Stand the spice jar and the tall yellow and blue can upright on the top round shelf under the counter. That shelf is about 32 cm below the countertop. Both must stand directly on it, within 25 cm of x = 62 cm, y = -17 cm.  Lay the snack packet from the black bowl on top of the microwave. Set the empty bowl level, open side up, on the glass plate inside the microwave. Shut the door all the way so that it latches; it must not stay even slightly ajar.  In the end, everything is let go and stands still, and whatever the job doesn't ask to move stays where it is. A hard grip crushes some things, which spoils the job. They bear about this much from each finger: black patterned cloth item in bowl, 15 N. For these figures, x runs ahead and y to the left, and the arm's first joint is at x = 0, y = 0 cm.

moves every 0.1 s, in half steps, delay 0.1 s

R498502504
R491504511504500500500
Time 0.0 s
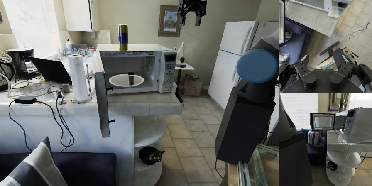C524 R557493436502600500590498543085

R482510527506500498500
R469516544512498497500
R455524561516498495500
R440532578522498496500
R425540591526498496500
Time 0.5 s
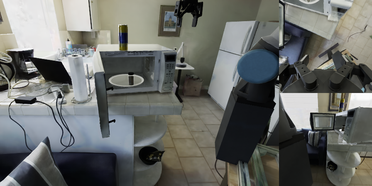C524 R553495441502600505590496543085

R410548602532498496500
R396556611536498497500
R383566614540498497500
R371574615544500499500
R364584612546500501500
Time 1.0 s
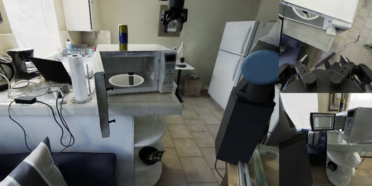C524 R540502457504598522589487543085

R356592604548502503500
R353600596550502506500
R352606581552504508500
R353612568553504510500
R358618550553506514500
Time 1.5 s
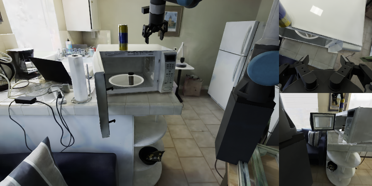C524 R518516473503589545590478537085

R367622532553506516500
R379624513553508520500
R394626496553508522500
R409626481550508524500
R426626467548508526500
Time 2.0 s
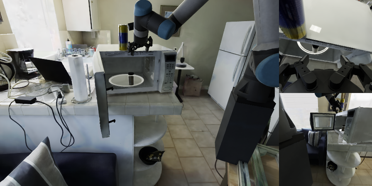C524 R498534478497573568593477528085

R445622456546508525500
R464618447542508527500
R480614440540508527500
R497608436536508527500
R509600434532508526500
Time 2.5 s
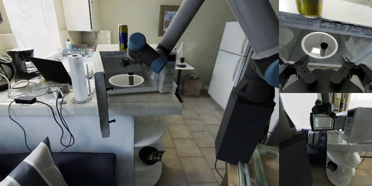C524 R490551472492554584597485519085

R519590435528508526500
R527582438524508524500
R530570444520506522500
R532560452519506517500
R527548460515504513500
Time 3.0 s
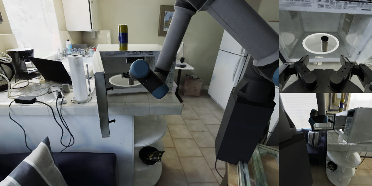C524 R492564463489540591599496514085

R522534472509504509500
R515524481506502506500
R509514489
R507510492
R504506494
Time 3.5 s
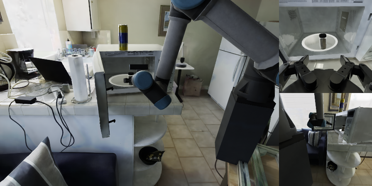C524 R495569459489535593599500512085

R502504496
R502504496
R502502498
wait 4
R488508527
R463528596500504500500
R438550688502508500500
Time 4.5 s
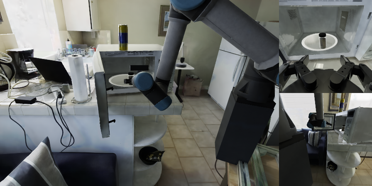C524 R495570459489534593599500512085

R430566776504510500500
R444554741504508500500
R461552760506508500500
R482540719508506501500
R492528662506504500500
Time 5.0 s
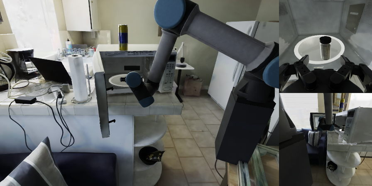C524 R486578491493533594600500508085

R498516606
R500508560
R500502532
R499500518
R499500510
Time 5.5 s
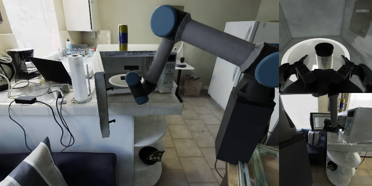C524 R486581507494531595600500506085

hold
hold
R498500496
R498500494
R500500494
R500500496
R500500496
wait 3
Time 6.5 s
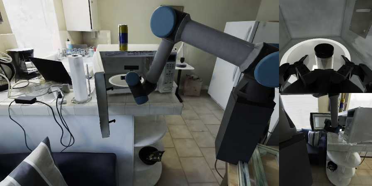C524 R485581508494531595600500506085

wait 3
R500496500500500500460
R500496500500500500460
R500496500500500500460
R498498502
R498498502500500500460
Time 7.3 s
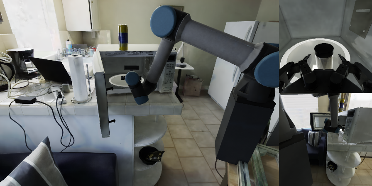C524 R486581508494531595600500506063

R500500500500500500460
R500500500500500502460
R500500500500500502460
R500500500500500502461
R500500500500500500461
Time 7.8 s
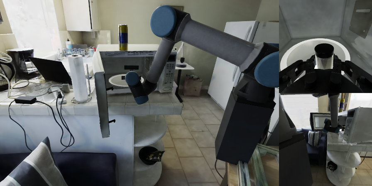C524 R486581508494531595600500506039

R500500500500500500461
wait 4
R500488500
R500476500
R500464500
R500470500
R500478500
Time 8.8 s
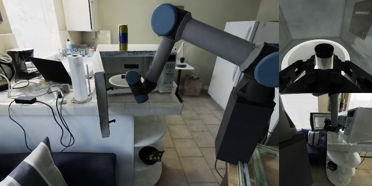C524 R485579508494531595600500506039

R500488500
R500494500
hold
hold
hold
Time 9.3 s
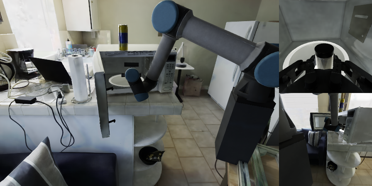C524 R485576508494531595600500506039

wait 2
R497500482500498500490
R491496431496488502490
R488490357492476501490
R490482281488464503490
R505474216484452503490
R509478264488460503490
R528472247486458503490
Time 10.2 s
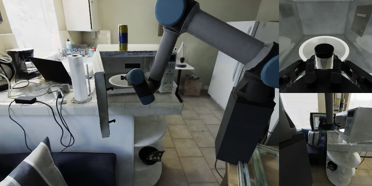C524 R484575485481535592598501519039

R546470251484458503490
R559468262484458501490
R557472302486464501490
R544480363490476501490
R528488418494486502490
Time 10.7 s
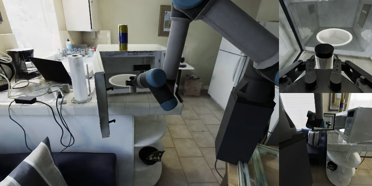C524 R490571449463542583592504539039

R515492457498492502490
R508496478
R503498490
R500498494
hold
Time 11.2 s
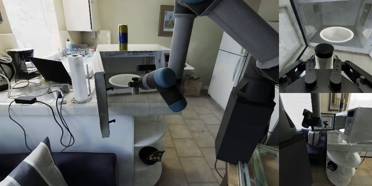C524 R493569442459543580590505544039

hold
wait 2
R500516500498500498490
R503554492498496494490
R509612481497492490490
R521676465497486484490
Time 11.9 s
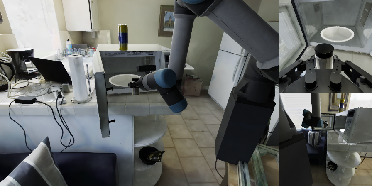C524 R493571441458543580589505545039

R540732453497480480490
R537694459497484484490
R558716452497482482490
R578724448497480482490
R594732443497480480490
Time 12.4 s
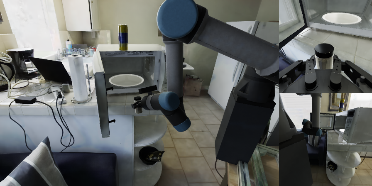C524 R498599435455548575585498552039

R582682454497484484490
R581660458497486486490
R567620467497488490490
R548584477499492492490
R531552486498496496490
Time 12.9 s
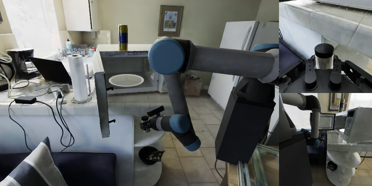C524 R510626428453553571580492559039

R519530493
R510516497
R506510498
R504508500
R502506500
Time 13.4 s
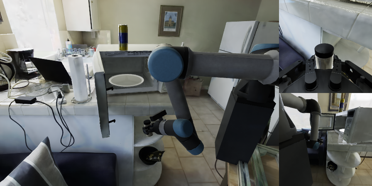C524 R512631427453554570579491560039

R502504500
hold
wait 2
R497506508502502500490
R494524524504508502490
R492554552506520504490
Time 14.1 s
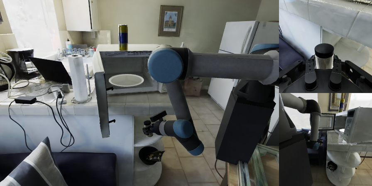C524 R513632427453554570580491560039

R492586582510532507490
R496614612513546509490
R502636635515556513490
R513648647519562515490
R527652652521566516490
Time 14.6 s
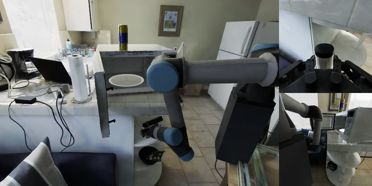C524 R511645439464548580589492545039

R539646647523566516490
R550632636525562516490
R554612618523556514490
R553590596521548512490
R543564571515536509490
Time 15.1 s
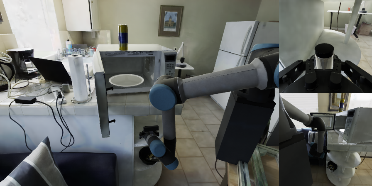C524 R516666460489536592599497513039

R531540546510524507490
R520522528506514502490
R511512515504508502490
R507506509
R504502504
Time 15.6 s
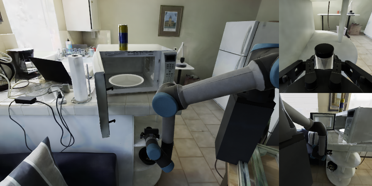C524 R521673467499531595600500501039

R504500504
R502500502
R502502502
hold
R500506500
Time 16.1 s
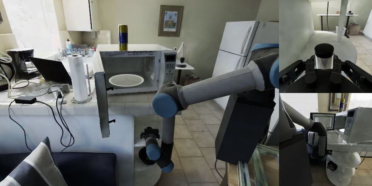C524 R521673468500531595600501500039

R500506500
R500506500
R500504498500500500540
R498502498500500500540
R498500498498500500540
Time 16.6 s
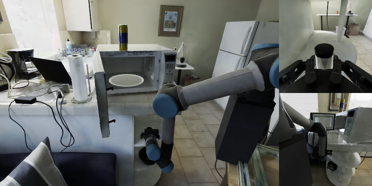C524 R521674468500530595600501500039

R498500498498500500540
R498500498500498500540
R496498498500498500524
R496498500500498500509
R496498500500498500506
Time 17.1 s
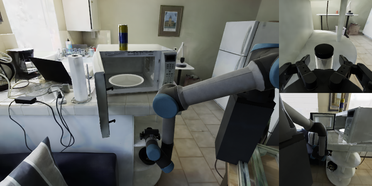C524 R522674468500531595600500500081

hold
hold
hold
hold
R500498498
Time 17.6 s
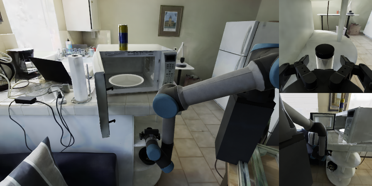C524 R521674467499531595600500501085

R497490492496496498500
R495480484492492495500
R492464471488484493500
R493448457485478491500
R494430443479472488500
R499412428477466486500
